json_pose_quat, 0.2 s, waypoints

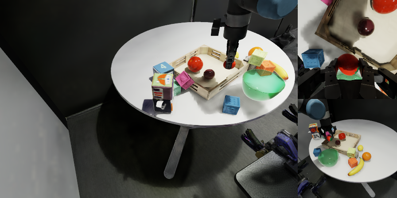R 527 25 149, -6 -5 -100, 69 -72 0, 40. Camera 134 537 561, 65 -24 -72, -43 -90 -10
{"arm": {"position": [0.527, 0.025, 0.149], "rotation": [0.014, 0.927, 0.373, -0.036], "gripper": 0.040}}

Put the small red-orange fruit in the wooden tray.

{"arm": {"position": [0.571, 0.066, 0.099], "rotation": [0.004, 0.855, 0.519, -0.015], "gripper": 0.000}}
